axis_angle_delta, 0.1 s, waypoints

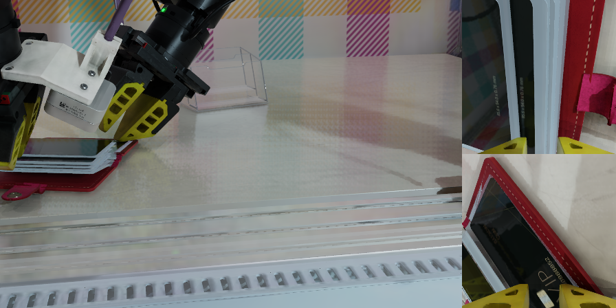R 227 85 22, -28 60 -75, 30 -69 -66, 15. L 130 172 28, 33 -3 -94, -91 24 -32, 15. Camera -390 60 180, 94 -14 -30, -15 -99 -1

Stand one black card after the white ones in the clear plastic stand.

right position: -0.8 0.5 2.2; rotation: -0.80 0.17 -0.58 11.3; gripper: 5.8
left position: 0.0 0.0 -0.6; rotation: -0.71 -0.70 -0.13 0.8; gripper: 1.5
